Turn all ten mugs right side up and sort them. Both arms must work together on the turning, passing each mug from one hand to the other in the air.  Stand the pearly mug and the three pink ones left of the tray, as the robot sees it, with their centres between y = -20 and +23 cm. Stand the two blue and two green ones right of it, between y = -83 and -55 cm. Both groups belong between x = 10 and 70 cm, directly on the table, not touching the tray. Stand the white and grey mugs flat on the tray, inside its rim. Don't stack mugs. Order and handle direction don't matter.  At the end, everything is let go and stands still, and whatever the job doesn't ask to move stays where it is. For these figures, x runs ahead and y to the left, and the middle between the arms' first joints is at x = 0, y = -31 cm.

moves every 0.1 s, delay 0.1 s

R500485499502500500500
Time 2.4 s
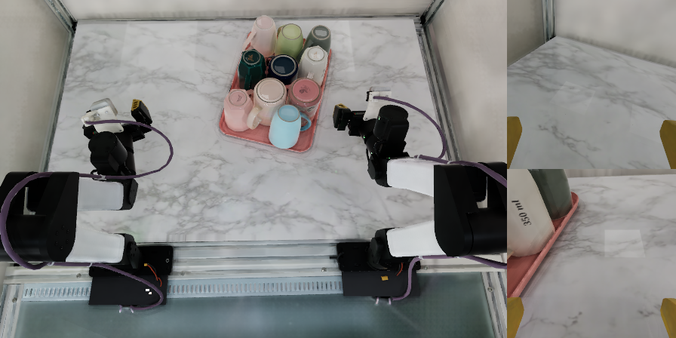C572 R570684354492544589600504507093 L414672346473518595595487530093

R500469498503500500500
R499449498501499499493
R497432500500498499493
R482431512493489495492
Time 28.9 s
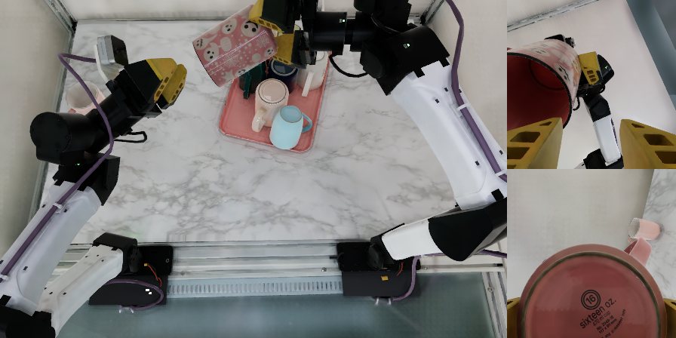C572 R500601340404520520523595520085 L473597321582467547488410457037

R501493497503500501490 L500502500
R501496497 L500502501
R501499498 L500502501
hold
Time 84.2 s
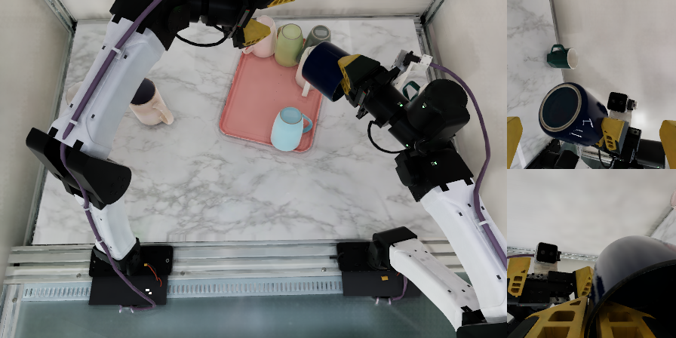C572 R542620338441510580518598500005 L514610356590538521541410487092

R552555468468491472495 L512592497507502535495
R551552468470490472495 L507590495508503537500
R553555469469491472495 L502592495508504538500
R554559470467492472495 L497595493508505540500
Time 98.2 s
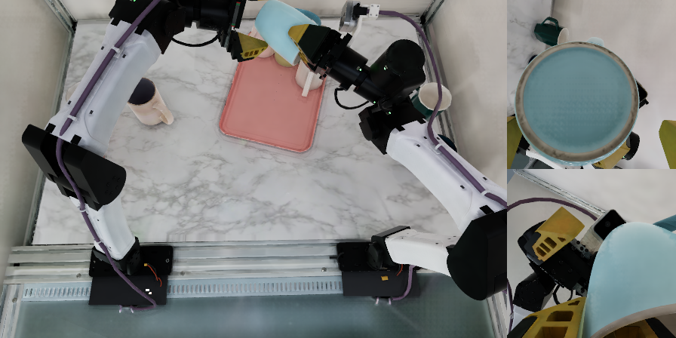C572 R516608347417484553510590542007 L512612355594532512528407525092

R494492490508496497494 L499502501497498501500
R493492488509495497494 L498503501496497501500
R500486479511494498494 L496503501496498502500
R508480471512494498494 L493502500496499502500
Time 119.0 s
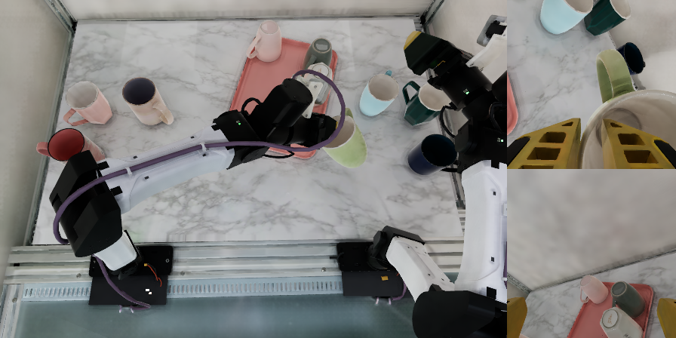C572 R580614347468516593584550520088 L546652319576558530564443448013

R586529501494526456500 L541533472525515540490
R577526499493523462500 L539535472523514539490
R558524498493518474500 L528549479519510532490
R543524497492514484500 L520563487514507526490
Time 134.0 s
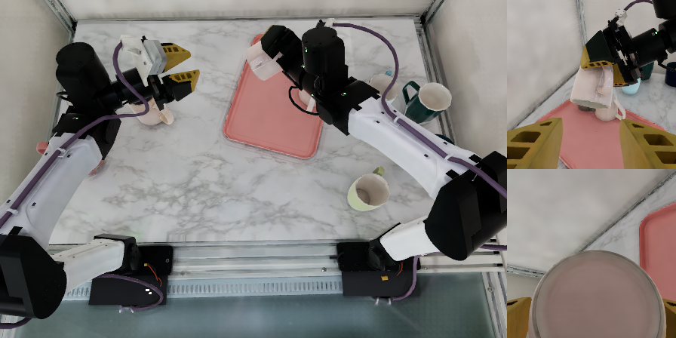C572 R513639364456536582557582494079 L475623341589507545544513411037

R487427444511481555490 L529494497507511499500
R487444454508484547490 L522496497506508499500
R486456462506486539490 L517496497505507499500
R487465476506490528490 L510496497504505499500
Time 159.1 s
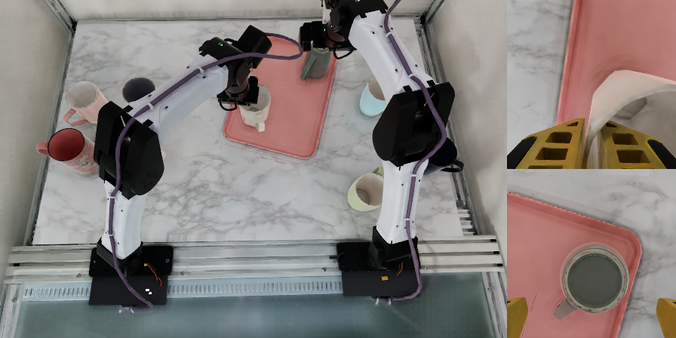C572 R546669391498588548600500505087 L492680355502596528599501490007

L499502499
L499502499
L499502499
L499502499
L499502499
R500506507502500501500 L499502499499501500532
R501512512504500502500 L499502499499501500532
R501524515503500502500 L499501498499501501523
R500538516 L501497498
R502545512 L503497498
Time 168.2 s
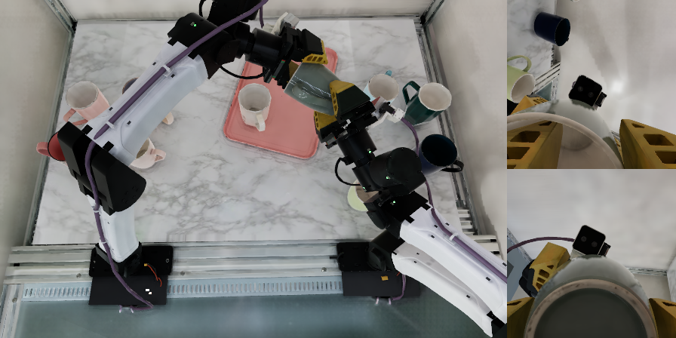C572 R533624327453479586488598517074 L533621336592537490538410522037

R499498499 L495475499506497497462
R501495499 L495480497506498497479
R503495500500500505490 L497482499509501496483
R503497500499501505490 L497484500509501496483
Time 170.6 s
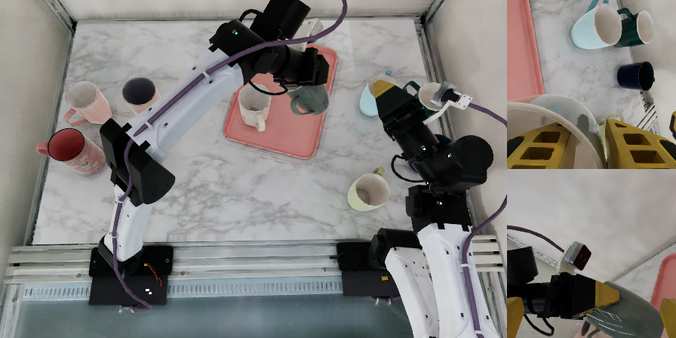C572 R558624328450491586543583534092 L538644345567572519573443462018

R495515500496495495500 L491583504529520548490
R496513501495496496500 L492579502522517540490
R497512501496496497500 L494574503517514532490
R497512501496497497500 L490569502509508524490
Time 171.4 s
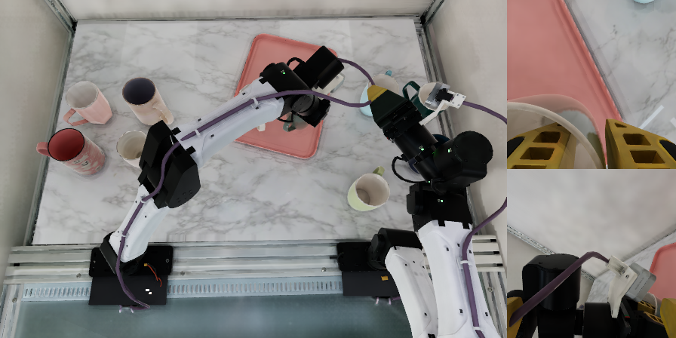C572 R557627328446496584546582534092 L540673342537588531572493431018

L492531503501499510490
L492530503500499510490
L490531501500499510490
L490531501499498510490
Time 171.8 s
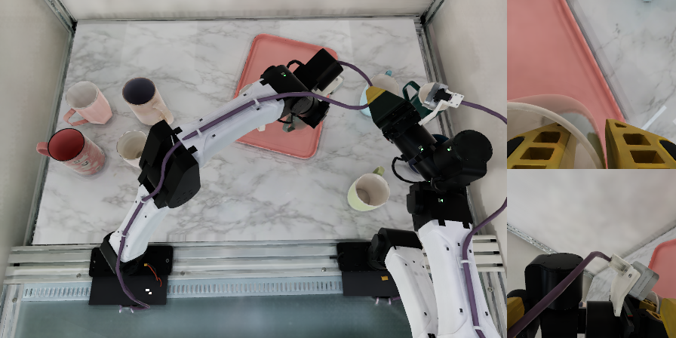C572 R556628328445497583546582533092 L540674343537587531572494431018

L490531501499498510490
L491529500499499510490
L492522499499499508490
L494511497499500505490
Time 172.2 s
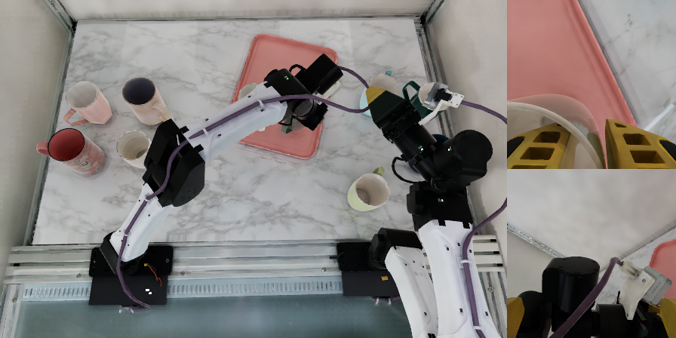C572 R557628328445497583546582533092 L539680344532589532573498432018

L495501497
L496499497
L496499497
L496499497
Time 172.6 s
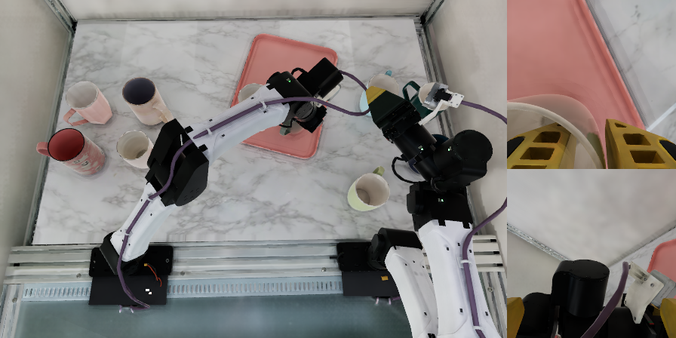C572 R557628328445497583546582533092 L538682344530590532573500432018

L498498498
L499497499
L499497499
L500496500
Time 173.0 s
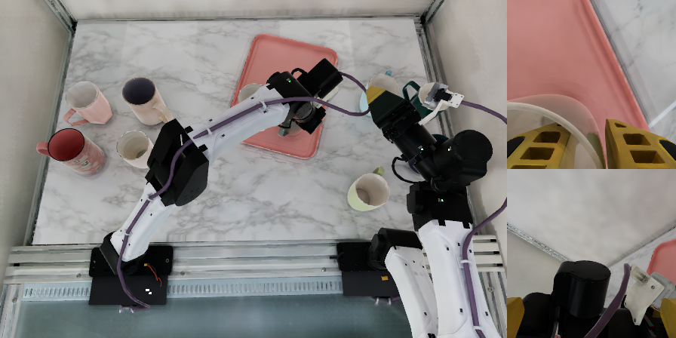C572 R557628328445497583546582533092 L537683343528591531573500432018

L501496500
L501496500
L501496500
L501496500
L501497500
L501497500
L501497500500500499521
L501497500500500499521
L501497500500500499518
L501497500
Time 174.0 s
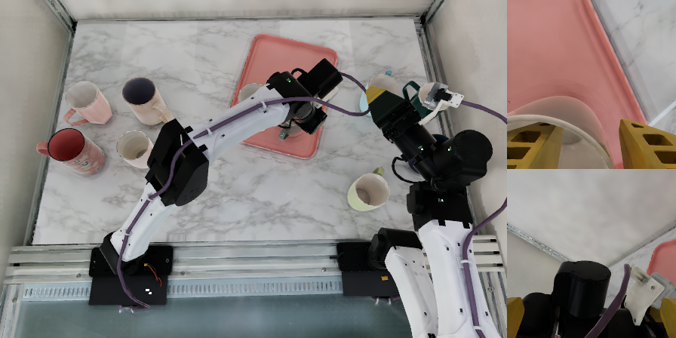C572 R557628328445497583546582533092 L537683343528591531573500432037

L500497500
L501497500
L499489498
L497482497
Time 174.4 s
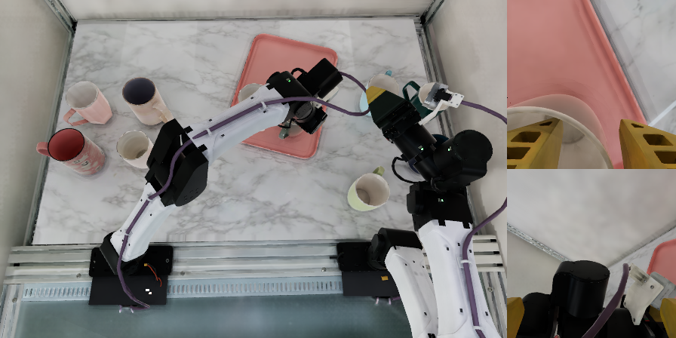C572 R557628328445497583546582533092 L537683343529591531573500432037

R499505499499499497482 L487454497501498498500
R497511498498498494482 L478428496502496497500
R494527494494495484472 L459416503504491494500
R492542491490492474481 L443417510506487492500
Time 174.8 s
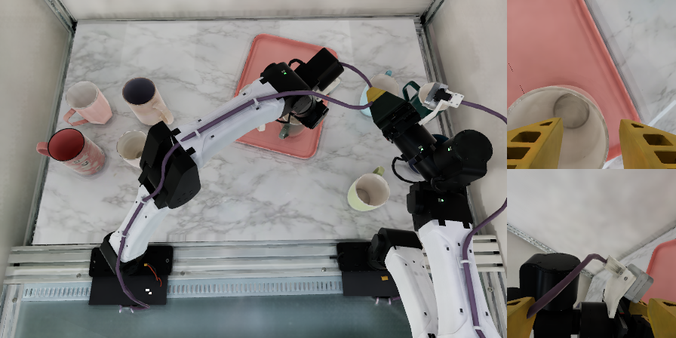C572 R556628328445498583548581533071 L536669342532589534573500432037

R489557488487490464471 L422453516502482497500
R487567485484488458481 L410491520496479503500
R487575483483487454472 L411519520492478507528
R491578483483488452481 L415527520491479508528
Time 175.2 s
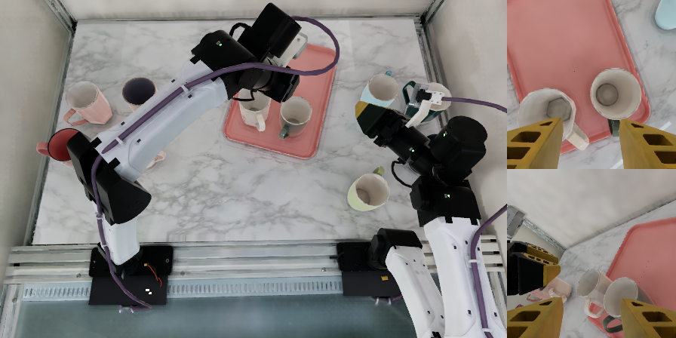C572 R553638326441522578568566533034 L513645346533583545583497444043

R495577484484489451490 L417521518491479507540
R497574484484489450500 L416510516493480505529
R496572486487489451500 L415504516494480504517
R496569489490489453500 L416505514493480504500
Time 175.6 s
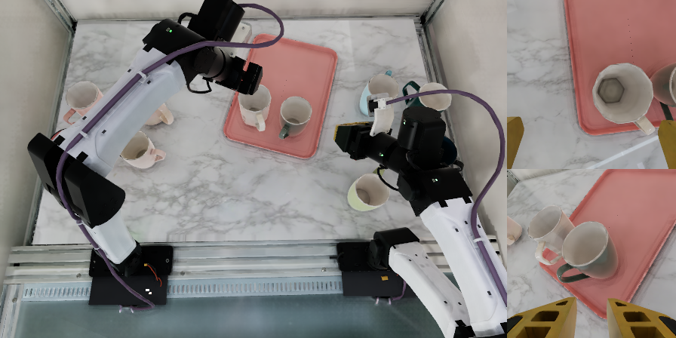C572 R547658323448557564586537537020 L486648354520587546593498462091

R497572489491490460500 L428508512492483504500
R498572490493492467500 L440512509492486504500
R504565489494495476500 L461513504492491503500
R506556488495496483500 L477512501494495502500
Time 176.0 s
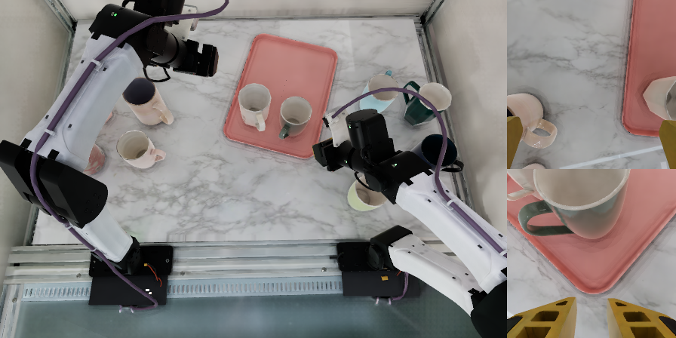C572 R540678320464578551588510546020 L463646360510588547598499481092

R509536491497498489500 L490510499495498502500
R508524493498498493500 L495510499496500502500
R508517492499498494500 L497509498496500502500
R508516490498498495500 L497509499496500501500
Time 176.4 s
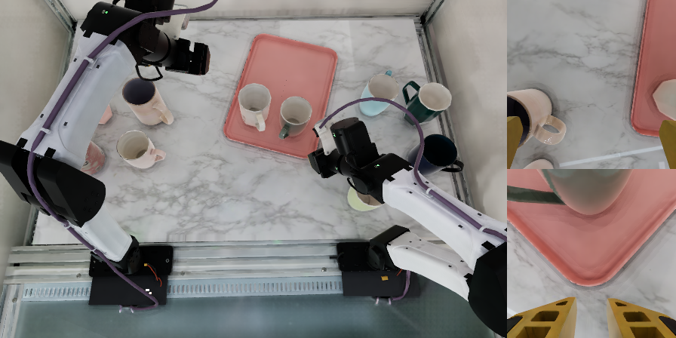C572 R541687320470582548588504548020 L460646360508589546599499484092

R509516489497499495500 L497509499496499501500
R508516489497499495500 L497509499496499501500
R508515489497499495500 L497509499496499501500
R508516489497499495500 L498508500497499501500
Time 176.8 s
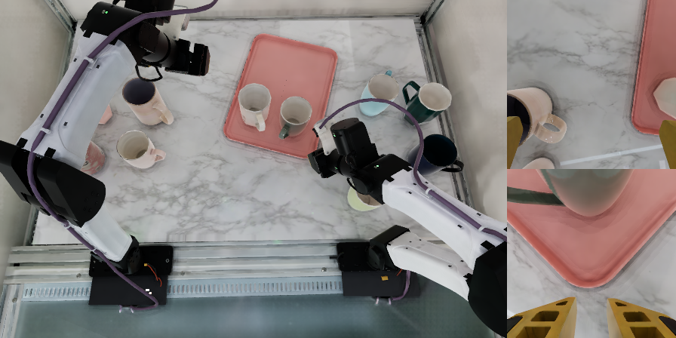C572 R541687320470582549588504548020 L459647359508589545599500484092

R507513490497499495500 L498507501
R504507494498499497500 L500506502
R502503497 L500506502
R502503497 L500506502
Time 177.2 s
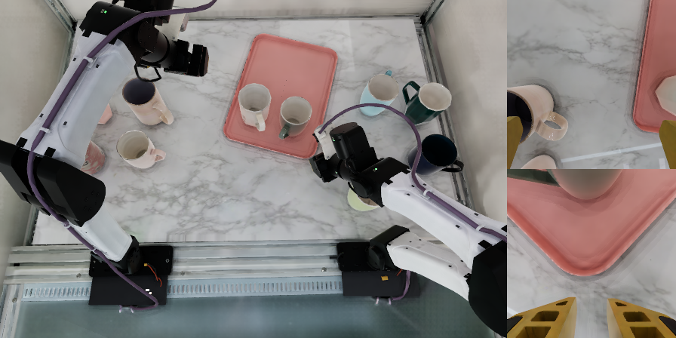C572 R542690318472584547588502548020 L459647359507590544599500484092

R502503497 L500504501
R501503497 L500502501
R501502498
R501502498
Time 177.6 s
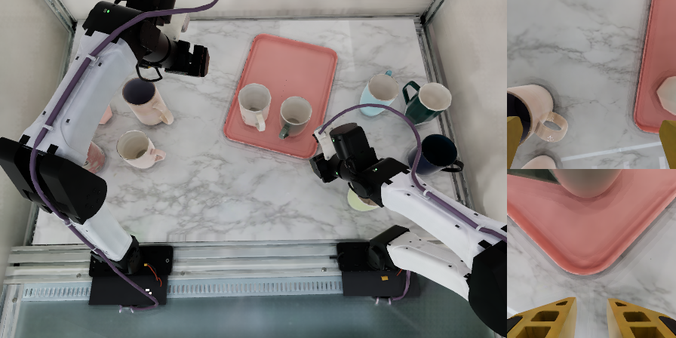C572 R543690318472584547587501549020 L459648359507590543599500484092

R501501498
R501501498
R501501498
hold
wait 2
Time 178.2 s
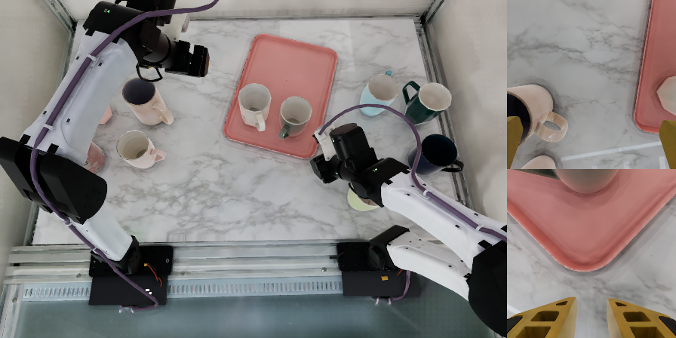C572 R543691317473584546587501549020 L459649359507590543599500484092

hold
R497504504501500501500
R494508507503500501500
R493513507
R492513508503500502500
R492507510504501503500
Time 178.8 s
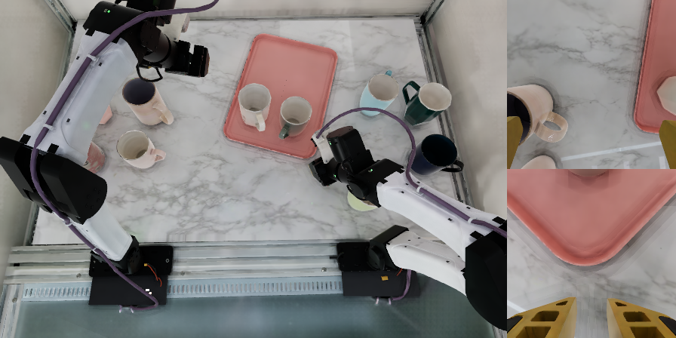C572 R543696316474586544587501549020 L459649359507590543599500484092

R492503511505501503500
R491501513505501503500
R490502515505501503500
R490500516504501503500
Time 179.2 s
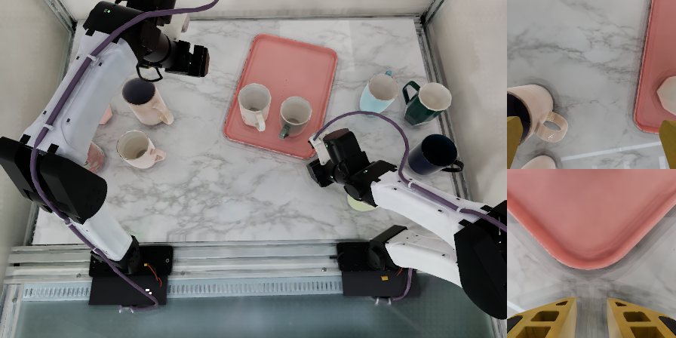C572 R542699316474586544587501550020 L459649359507590543599500484092

R489497517504502503500
R490497516503502502500
R489497517
R489497517
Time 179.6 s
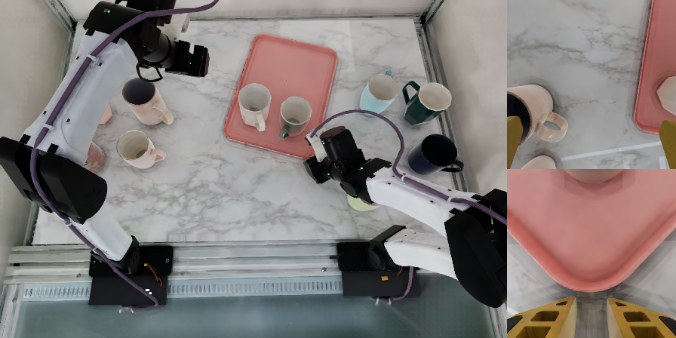C572 R540699320473585546587501550020 L459649359507590543599500484092

R489497516
R490497516
R490498516
R491499515501501501500
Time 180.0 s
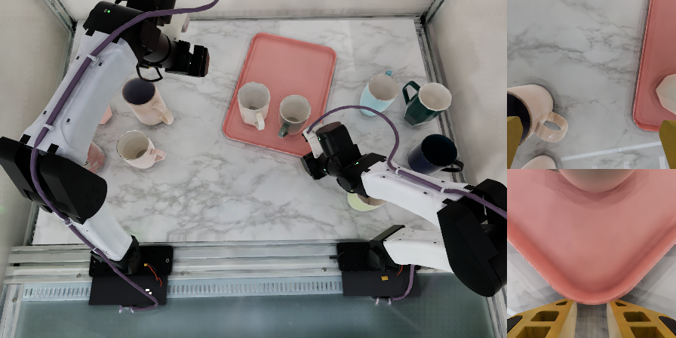C572 R538699322473585545587501550020 L459649359507590543599500484092

R500500500500500500500
hold
hold
hold
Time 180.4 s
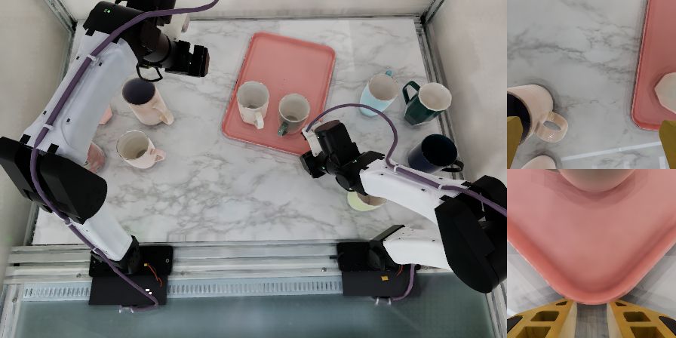C572 R538699323474585545587500550020 L459649359507590543599500484092

R500500501
R499500502
R497500503
R496500505
R495500506
R494499508
R493499509
R492499510
R492499510
R492499510
R493499509
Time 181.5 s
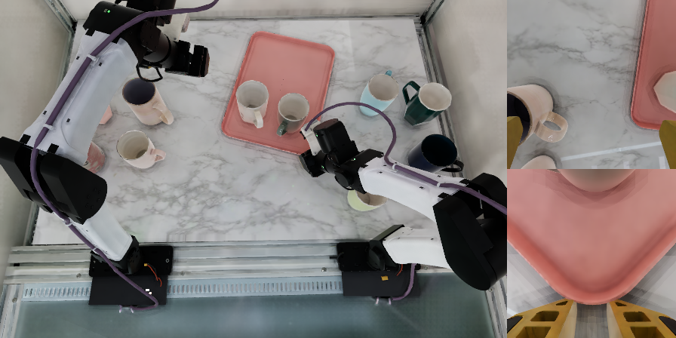C572 R538699323474586545587500550020 L459649359507590543599500484092

R493499509
R493499508
R493499508
R493499508
R493499508
R493499508
R493499508
R493499508
R493499508
R493499508
R493499508
R493499508
R498493502502500502500
R502488496504500503500
R505484491503500502500
R507481488
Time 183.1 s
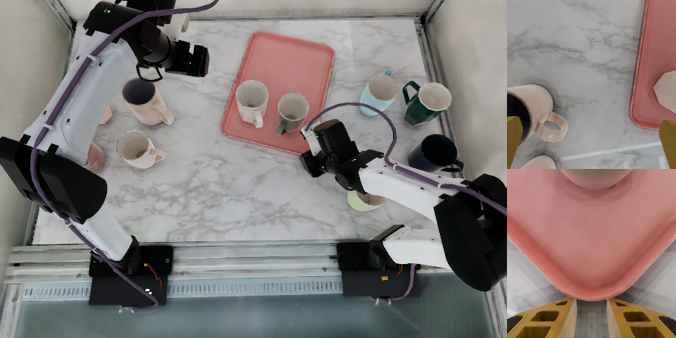C572 R538699322474585545587500550020 L459649359507590543599500484092

R506469491
R506461490499500500500
R505449491497500499524
R502437497498500499524
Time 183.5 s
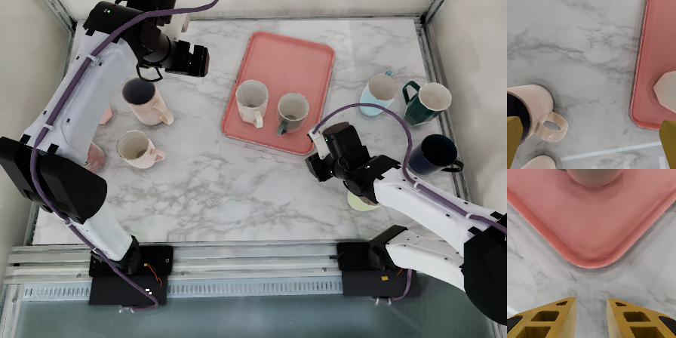C572 R540691318473585546587500550025 L459649359507590543599500484092

R501435499498500499539
R502440496497500498526
R503451495496500498537
R503457496497500498524
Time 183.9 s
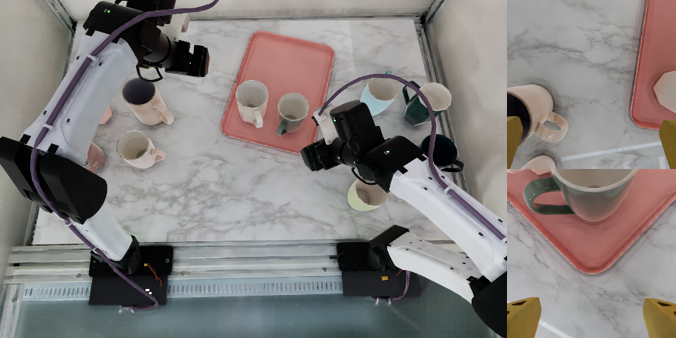C572 R540672320473585546587501550074 L459649359507590543599500484092

R502469498499500499513
R501478500
R500486500
R499488502
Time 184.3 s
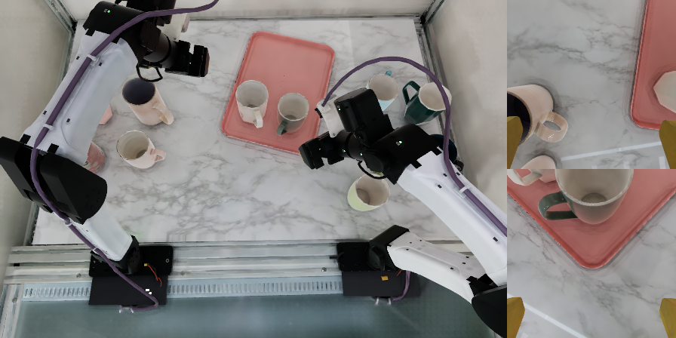C572 R540664319474586544587501550092 L459649359507590543599500484092

R498487504503500501500
R497486506503500502500
R497486506504500502500
R497486506504500502500
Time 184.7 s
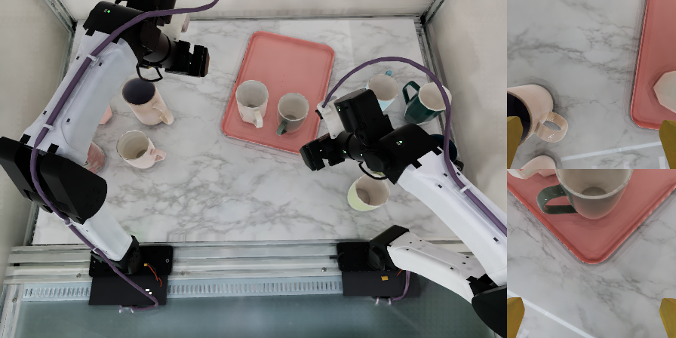C572 R541665318475587543587501550092 L459649359507590543599500484092

R498488506503500502500
R498491504
R499495502
hold
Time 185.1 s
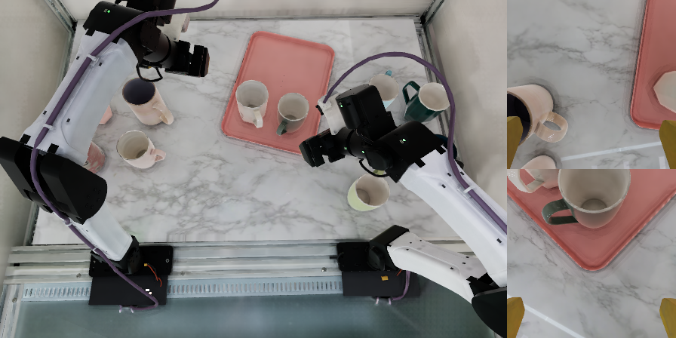C572 R540661319474585545587501550092 L459649359507590543599500484092

hold
hold
hold
hold
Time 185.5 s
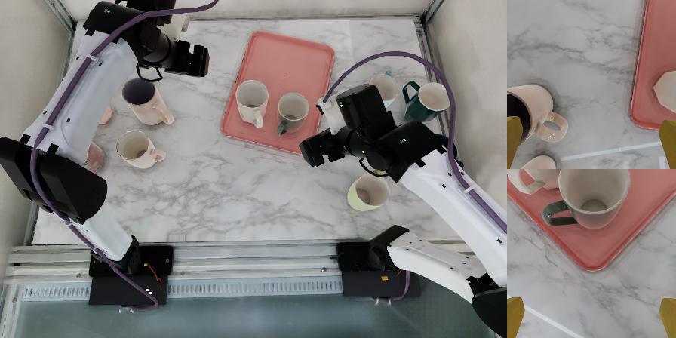C572 R540661319473585545587501550092 L459649359507590543599500484092

hold
hold
hold
hold
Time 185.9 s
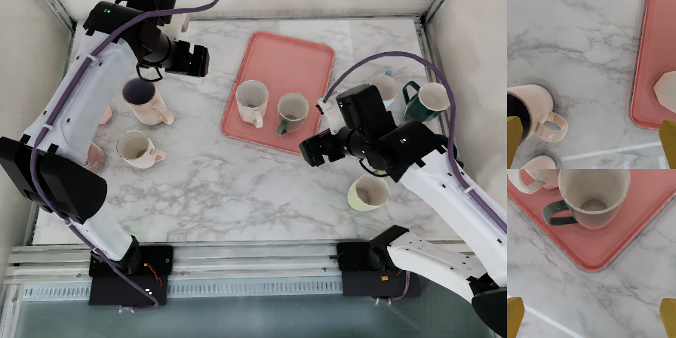C572 R540661319474585545587501550092 L459649359507590543599500484092

hold
hold
hold
hold
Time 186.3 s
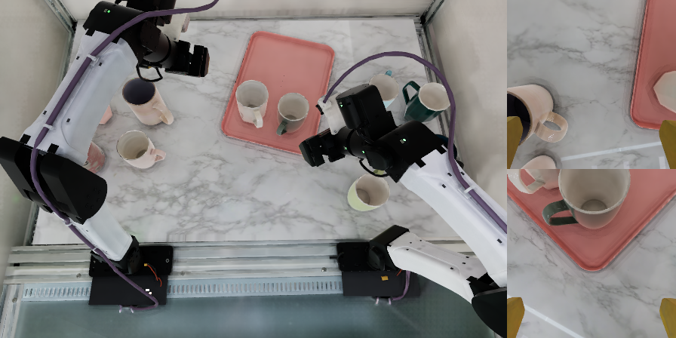C572 R540661319474585545587501550092 L459649359507590543599500484092

done
